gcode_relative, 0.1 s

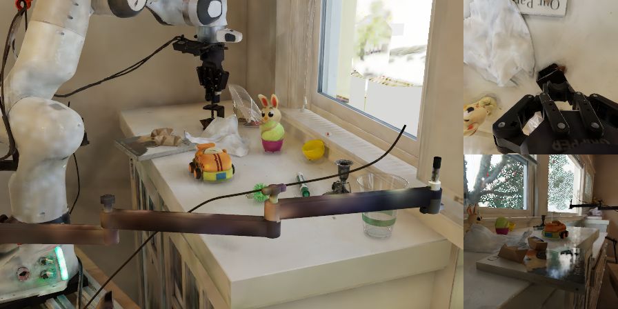R 626 272 98, -1 -2 -100, -1 100 -2, 34. Camera -326 -1121 515, 56 76 -33, 81 -59 0

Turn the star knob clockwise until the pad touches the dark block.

G91 G1 X0.0 Y0.0 Z0.0 A0.0 B0.0 C-10.8 S34.0
